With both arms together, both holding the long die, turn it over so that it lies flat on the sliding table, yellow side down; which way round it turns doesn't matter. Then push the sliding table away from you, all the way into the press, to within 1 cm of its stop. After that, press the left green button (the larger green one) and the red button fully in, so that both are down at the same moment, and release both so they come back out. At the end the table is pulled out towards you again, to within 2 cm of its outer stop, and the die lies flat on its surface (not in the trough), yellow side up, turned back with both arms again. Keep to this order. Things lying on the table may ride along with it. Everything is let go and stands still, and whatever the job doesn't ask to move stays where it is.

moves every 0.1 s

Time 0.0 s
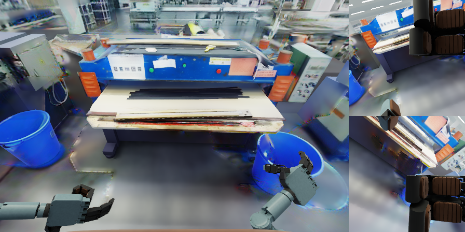C541 R614658352481571567402493480145e603626256 L405677327467545583594511531146e389631246 E500539

R496504499501494494500 L501500499498496497500 B500500503
R492510497502489489500 L501502498497492493500
R493513496502488487494 L501502498497492492495
R492512497502487487494 L501502498496492493495
R493512496502487487500 L502502499496491493500
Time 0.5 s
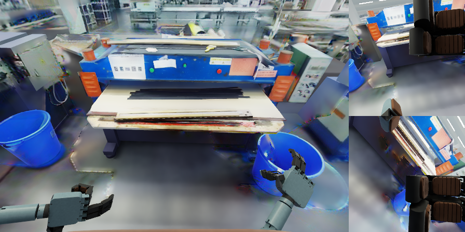C541 R610661352481571568409514461139e602627255 L406677327463554576591503542141e393632245 E500539

R492512496502488487500 L502502498496491492500
R493512497501488486495 L501502498497491492500
R491512497502488487494 L501502498497491493500
R492512497502488487500 L502502498496491493494
R493514497502487487500 L501504499497492493494
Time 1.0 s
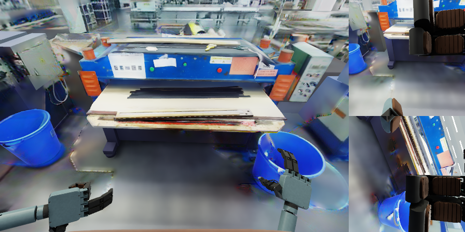C539 R607663355482572567428537442134e598627260 L409674329459564565582495557136e401633245 E500539

R492512497502488486495e525521497 L502503498496492492500e512522497
R491515497502488488495e532523497 L501505498497491492500
R494514496502487488500 L501504498497491493500
R493514497502488487500 L502504498497492493500
R494513497503488487494 L501503499497492493495
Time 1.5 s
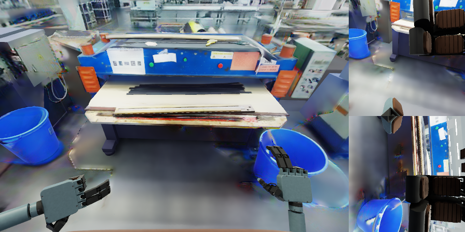C539 R601660351484572568455556430126e607627258 L409667326460574555572488569134e406635243 E500539

R493513497503487487494 L501504499496491493500
R494513498502488487500 L501504499497491493500
R494512498502489488500 L501504498497492493500
R497509498501493493500 L500503498498495495500
R497509499501494494494 L500502499499495496500
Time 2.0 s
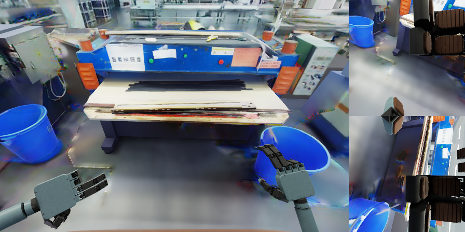C538 R597652351484572568482566427120e613621262 L410655322461581545559484579130e414630239 E500539

R494509498502491491494 L501502499497494495500
R496509498501492492500 L500504499498494496500
R497508499501494493500 L500502499499495496495e503509492
R496508498502493493500 L501502499498495495495e501510492
R497508498501494493500 L501504499498495496500
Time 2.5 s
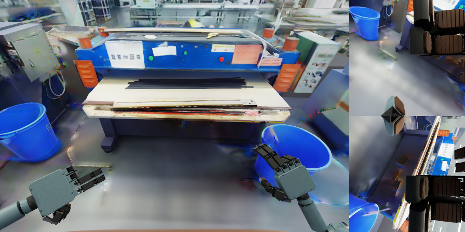C539 R593650353485571569502570428116e614619268 L410651327465585538551483584125e415630242 E500539

R498507499500495494500 L500503499498496496500
R498506499500495495500 L500501499498497497500
R498506499501495495500 L500502499499496497500
R498506498501495496500 L500502499499496497500e501508492
R499506499500498497500 L500503499e496505491
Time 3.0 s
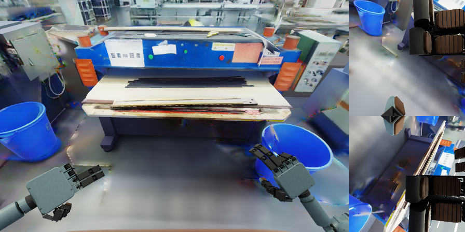C539 R591650352486571569514570430116e615619268 L410649328468588535546482587125e416631242 E500539

R500503501497500498500 L501502498497494494500
R501503498494501499500 L500502498497494494500
R501501496492501499500e433520494 L501501498497493494500e509502494
R500501497493501499500e430527495 L501500498497493494500e507509494
R498501496492502498500e438520494 L501504498497493494494e510507494
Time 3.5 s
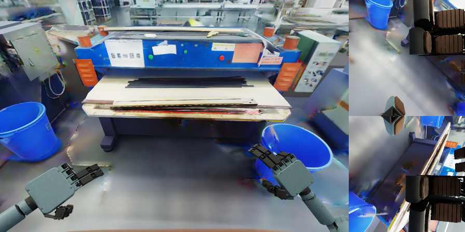C539 R591651352488578561516563424116e602622268 L410650327473592527534483592123e420630239 E500539

R499500496491503497500e460507495 L501503498496491492494
R499501498492502498500 L502502498496491492500
R499502498493501499500 L501503498497492493500
R500502498493501498500 L501503498497492493500
R500503498492501498500 L501502498496492493500e509497489
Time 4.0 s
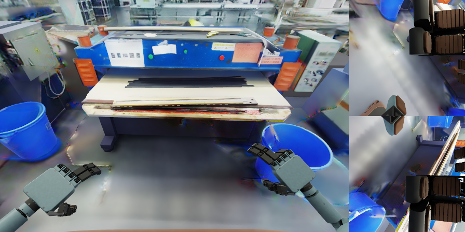C539 R591650351492586550516551415115e589622266 L411650327483597517517486597119e427627237 E500539

R501502498495502499500 L501502498497494495500e503499487
R501502498495502499500 L501503497497494495494
R500503498492501499500 L501502498497492493494
R500502498492501498500 L501502498497492492500
R501501498495501499500 L501502498497494494500e504498490
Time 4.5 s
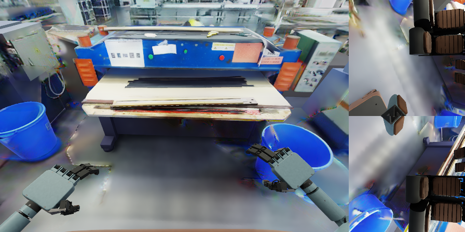C539 R591650350494592540515540410115e584622266 L412650326492599510504490599113e432625234 E500539

R500502498495501499500 L500502498497493495500e503498487
R500503498493501498500 L501503497497493494500
R500502498493501499500 L501503497497493493500
R501501499497501500500 L500502499498496496500
R501502499 Le498501495
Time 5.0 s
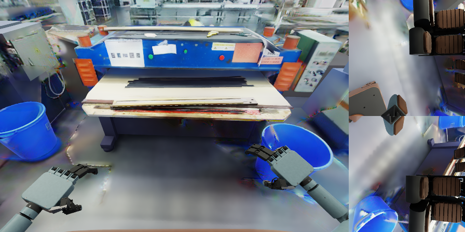C539 R590650350496595532515532406115e581621266 L413650326499600506494494600113e435623231 E500539

R501502498 L499502499e497502494
R501502498 L499502498
R501502499
hold
R503502498498501499500e500502496
R511506495494503497500e503506488
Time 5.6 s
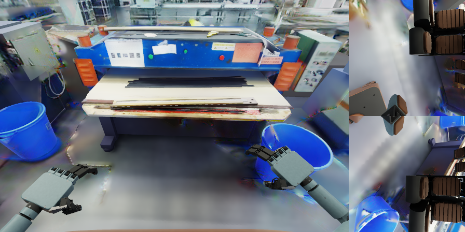C539 R592651350497596529513529405115e581622263 L412650326500600506494494600113e435623230 E500539

R517509492491504495500e507510478
R516508489489505495500e510513469
R509504487489505496500e512513461
R499500487492504497500e513511458
R486497485493501499500e514509457
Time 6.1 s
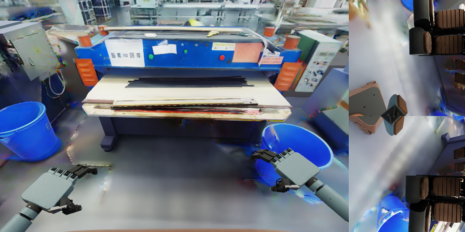C539 R595652344503599511506511401115e586628246 L412650326500600506494494600113e435623230 E500539

R477496483494499501500e513505460
R477497485497499502500e510503468
R484499490e506501480
R493500495e503500493
R499501499
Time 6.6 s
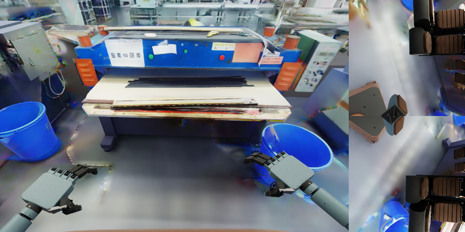C539 R587651339501600507507507400115e590629234 L412650326500600506494494600113e435623230 E500539

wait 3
B505500499
B510499499
B515499499
B518499500
B519498500
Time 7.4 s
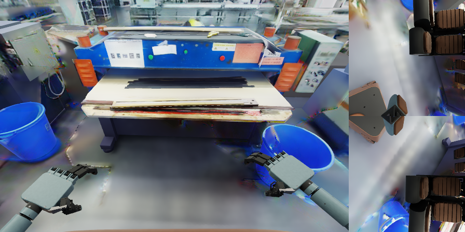C539 R587651336501600507508507401115e591629231 L413651321500600506493494600113e436624226 E500539

B519498500
B519498499
B519498499
B519497499
B519497499
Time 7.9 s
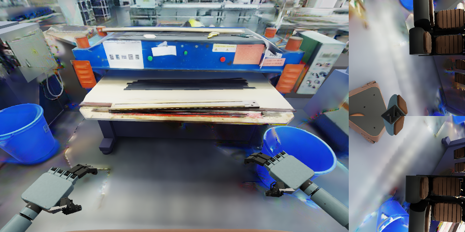C540 R589654339501600507507507400115e593632234 L415653325500600506493494600113e438626229 E500539

B519497500
B519498500
B519498500
B519498499
B519497499
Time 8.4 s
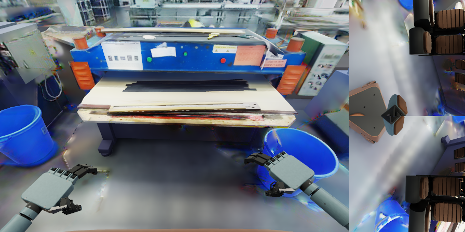C539 R588652338501600507508507401115e591630233 L413651323500600506493494600113e437624227 E500539

B519497499
B519497499
B519497499
B519498500
B519498500
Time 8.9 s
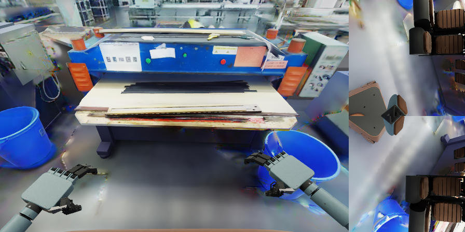C539 R588646337501600507508507401115e592624232 L414645322500600506492494600113e437618226 E500539

B519498499
B519497499
B519497499
B519497499
B518498499
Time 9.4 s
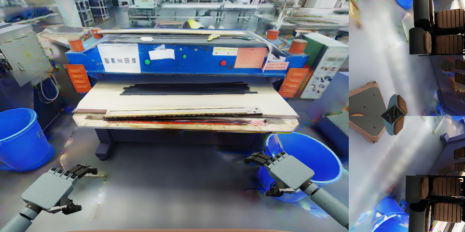C539 R589652338501600507507507400115e592630233 L414652324500600506493494600113e437625228 E500539

B518498499
B518498500
B519497500
B519497499
B519497499
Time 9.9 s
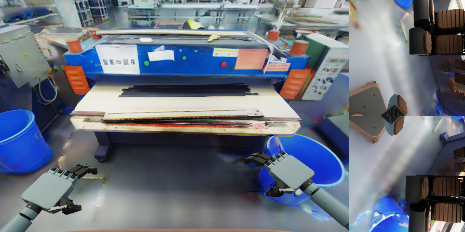C539 R589653337501600507507507400115e593631231 L415653322500600506493494600113e438625227 E500539

B519498499
B519498499
B519498499
B519497500
B519497499
